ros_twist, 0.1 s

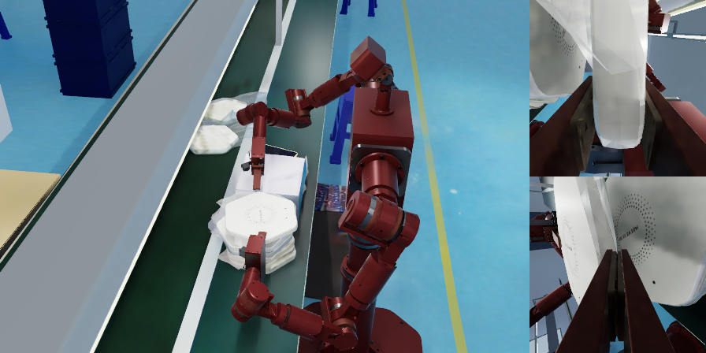R 367 -7 185, -7 85 -53, 8 -52 -85, 0. L 314 238 171, -3 -100 0, 1 0 100, 20. Camera 122 1552 1300, 11 -82 -56, -99 -14 0

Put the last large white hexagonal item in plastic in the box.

right_twist: {linear: {x: -0.024, y: -0.008, z: 0.055}, angular: {x: 0.56, y: 0.00, z: -0.11}}
right_gripper: {position: 0.041}
left_twist: {linear: {x: -0.001, y: 0.000, z: 0.061}, angular: {x: 0.00, y: -0.01, z: -0.15}}
left_gripper: {position: 0.000}
